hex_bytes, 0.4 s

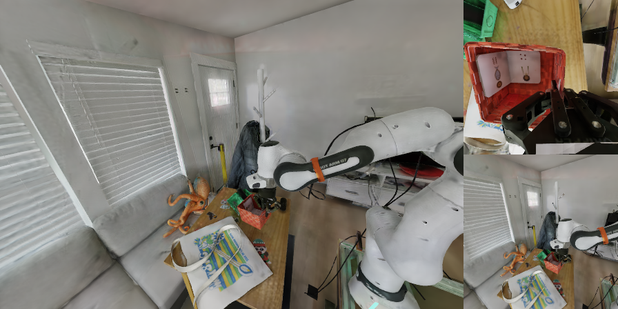R 115 519 539, -3 100 2, 79 4 -62, 5. Camera 654, -3 36 93, 100 9 0

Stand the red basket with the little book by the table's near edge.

924A1283B8257EF673FED
